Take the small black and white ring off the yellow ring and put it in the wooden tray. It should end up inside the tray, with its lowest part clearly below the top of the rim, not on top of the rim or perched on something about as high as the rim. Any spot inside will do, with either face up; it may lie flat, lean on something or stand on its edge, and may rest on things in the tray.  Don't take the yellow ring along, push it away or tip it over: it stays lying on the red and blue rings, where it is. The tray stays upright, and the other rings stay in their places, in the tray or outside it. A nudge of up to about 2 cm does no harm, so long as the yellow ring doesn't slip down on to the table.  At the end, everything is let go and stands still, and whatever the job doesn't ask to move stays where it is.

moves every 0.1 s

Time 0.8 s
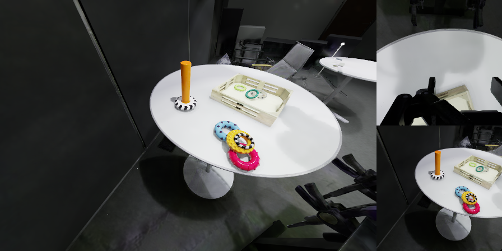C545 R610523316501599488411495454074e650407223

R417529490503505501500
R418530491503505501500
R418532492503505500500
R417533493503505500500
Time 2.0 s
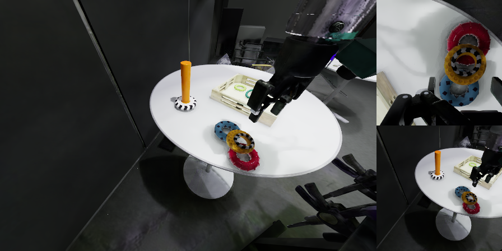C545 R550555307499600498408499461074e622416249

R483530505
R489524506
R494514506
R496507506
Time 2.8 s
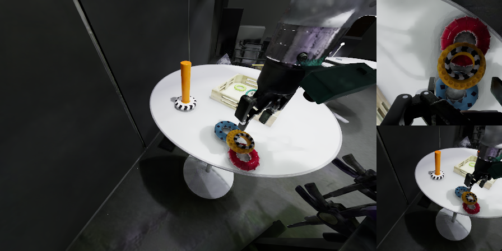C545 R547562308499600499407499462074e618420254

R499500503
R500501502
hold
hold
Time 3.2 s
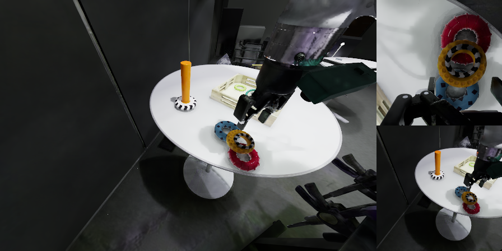C545 R546562309500600500407500463074e617420254

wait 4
R499507496
R498514492
R498522491
R497525492
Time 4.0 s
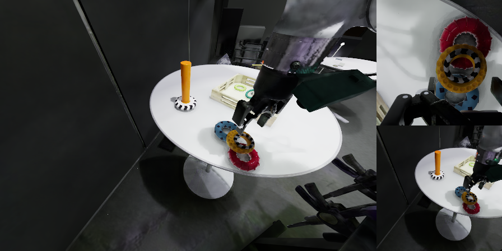C545 R546565307501600499407500463074e616422255

R498523494
R499521497
R499517498
R499514499
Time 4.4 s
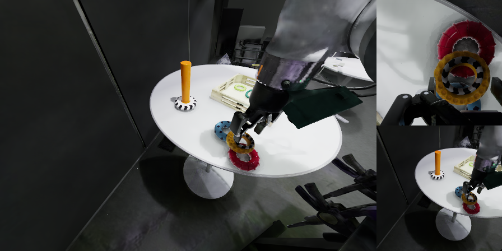C545 R546571305501600499407501463074e613424257

R498512500
R498510500
R498510500
R498510501
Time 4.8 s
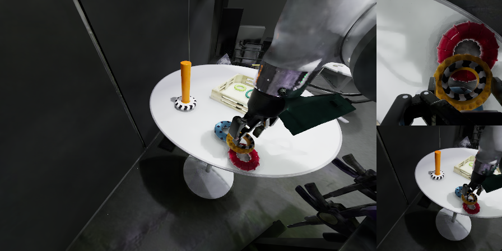C545 R546574305501600499407501463074e611426258

R498508501
R498506501
R498503502
R498501502
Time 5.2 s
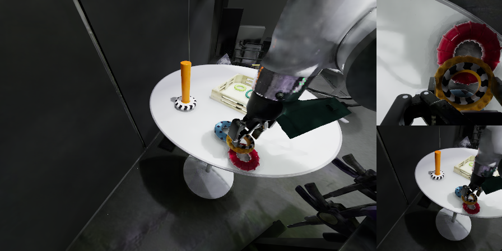C545 R546576305501600499407501463074e610427259

R498500502
R498500501
hold
hold
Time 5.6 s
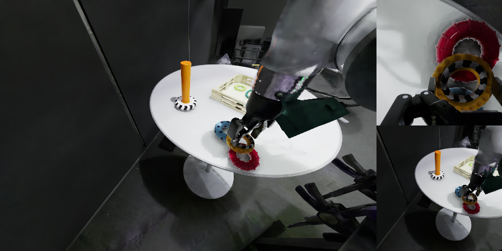C545 R545576305500600499407500463074e610427259

hold
hold
hold
hold
R501500499501500500471
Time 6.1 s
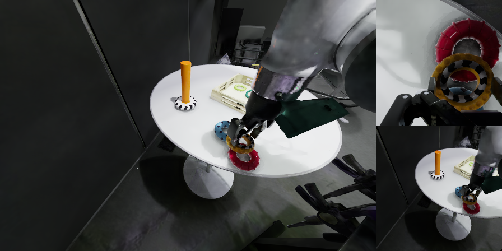C545 R545576306500600499407500463073e610427259

R501500499501500500471
R501500499500500500474
R502500499500500500484
R502500499500500500486
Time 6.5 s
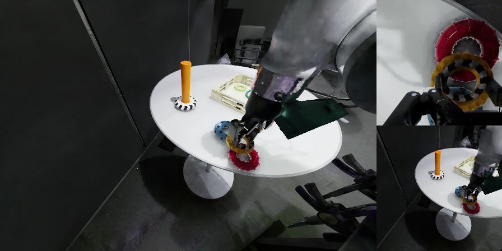C545 R545576305500600500407500463060e610427259

R502500499500500500485
R502500499500500500486
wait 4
R500490500
R501481501
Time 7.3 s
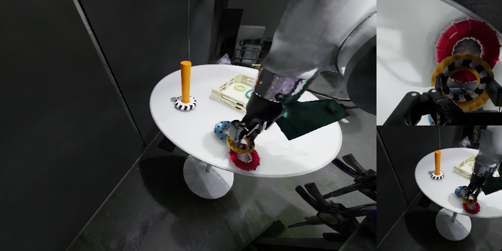C545 R545576305500600500407500463060e611426259

R503468504
R507458507
R511458509
R514463510
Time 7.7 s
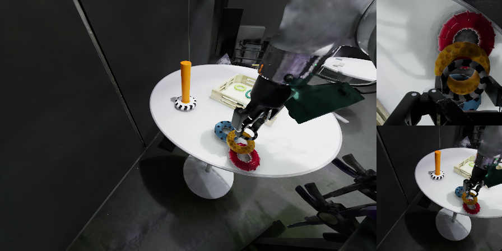C545 R546567309499600503407500464060e614423256

R512475505497499499490
R508486500497499499490
R504493496496499499490
R502496495496498499490
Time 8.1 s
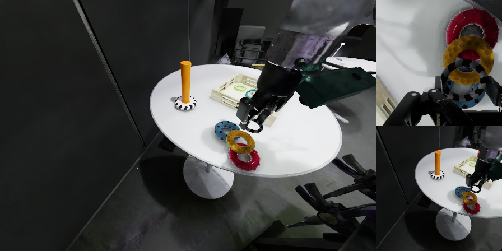C545 R548563311500600503407501464060e617421254

R501497495496498500490
R500496495497498500490
R500496497
R499496498
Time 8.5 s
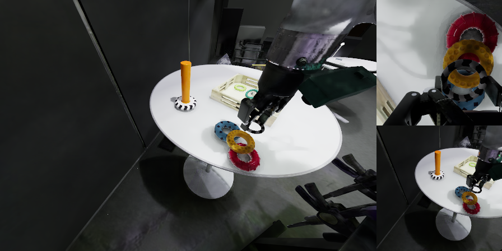C545 R549563309500600501407501463060e617420254

R499497499
R499498500
hold
hold
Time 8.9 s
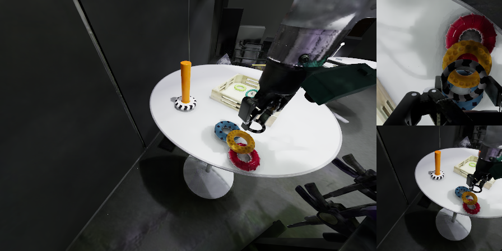C545 R549562309500600500407500462060e618420254

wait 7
R505499509
R511498518
R523495534
R533493546
R542493559
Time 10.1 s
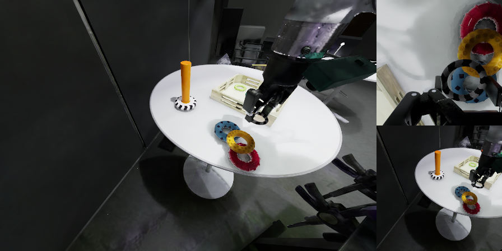C545 R553561316500600500407500463060e620420255

R548494566
R550499569
R549505570
R546516569
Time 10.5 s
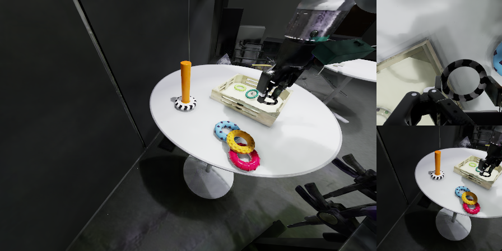C545 R571558338500600501407500463060e625421262

R544525568
R538537562
R533545557
R523552545
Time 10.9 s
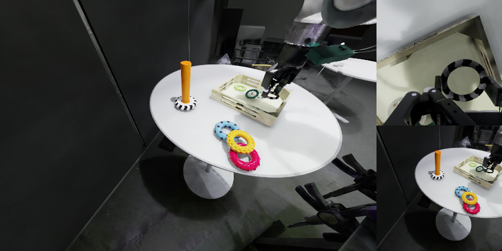C545 R585566355500600500407500463060e626428272

R516555537
R507552527
R503548521
R500539516
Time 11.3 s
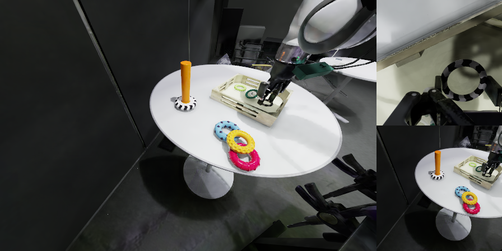C545 R588579361500600498407500463060e625437281

R499531513
R499522512
R499516510
R500511509
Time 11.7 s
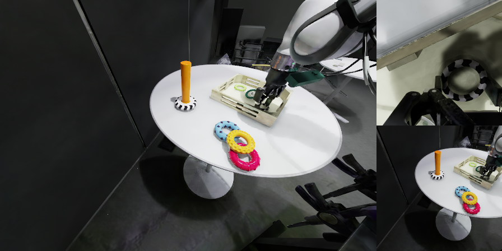C545 R588585362500600498407499463060e624441284

R500508508
R501507508
R501506508
R501506506
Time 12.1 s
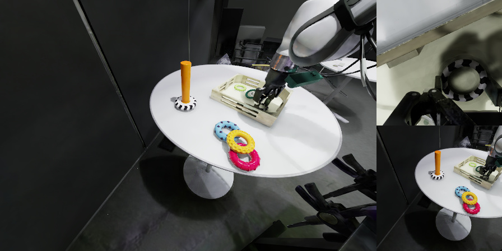C545 R588586363500600499407500463060e624441284

R500505504
R499503501
hold
hold
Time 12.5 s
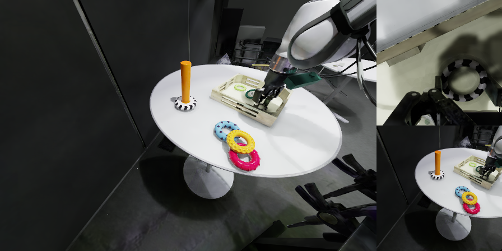C545 R588587364500600500407500462060e623442285

hold
hold
R501500499499501500515
R501500499499501500515
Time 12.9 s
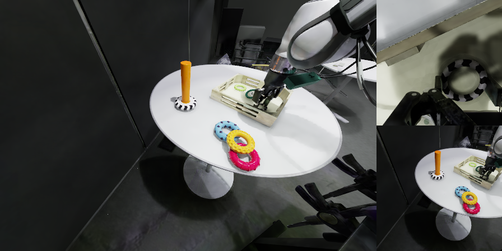C545 R588587364500600500407500462064e623442285

R501500499499500500515
R501499500499500500506
R500490500
R500482500
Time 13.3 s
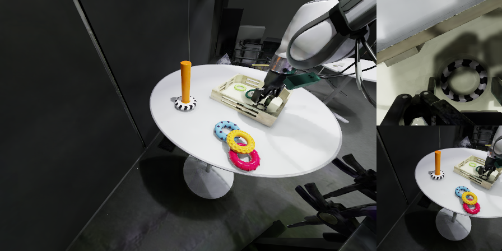C545 R588587364500600500407500463075e623442284

R501465499
R502449497
R503440495
R504438493
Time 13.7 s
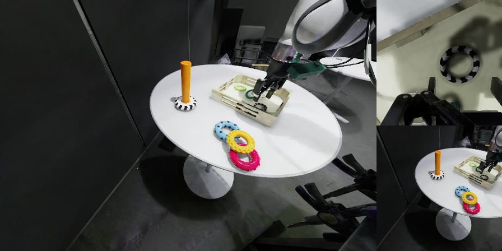C545 R587576366500600501407500463074e624438281

R505446490
R506456488
R507472486
R507484486
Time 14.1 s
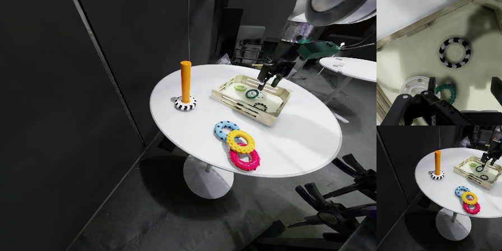C545 R586564367499600501407500463074e626432277

R507492486
R507495487
R506495488
R506494489
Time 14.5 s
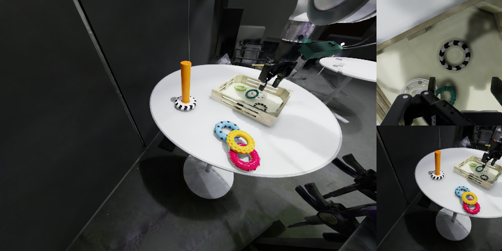C545 R587564366500600500407500463074e626431276

R505494491
R504494494
R502496496
R501498498
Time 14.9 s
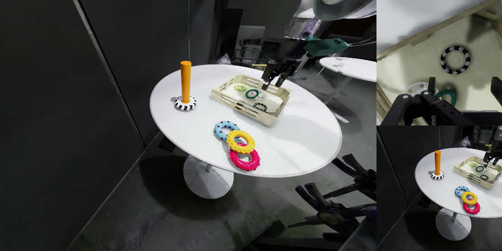C545 R589563364500600500407500463074e627430275

hold
R498502500
R498502501
R498502502
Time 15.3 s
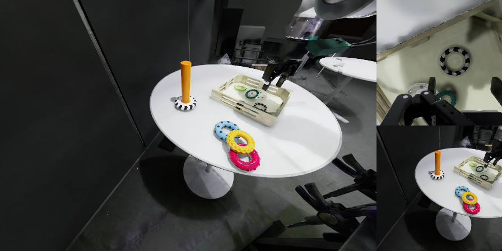C545 R588562363500600499407500462074e627429274

R499502502
R499502502
R499502502
R499502502
R499502502
R499502502
R499502502
R499501503
R499501503
R499500503
R499500503
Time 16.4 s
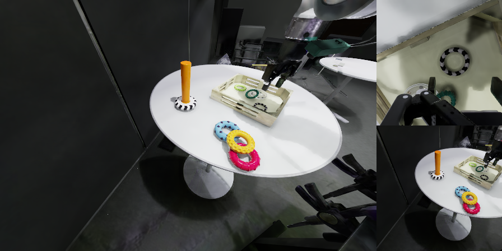C545 R588563363500600499407500462074e627429275

R499500502
hold
hold
hold
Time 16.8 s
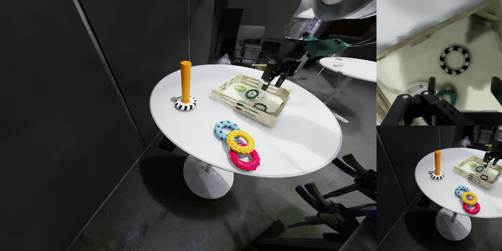C545 R588563364500600499407500462074e627430275

done
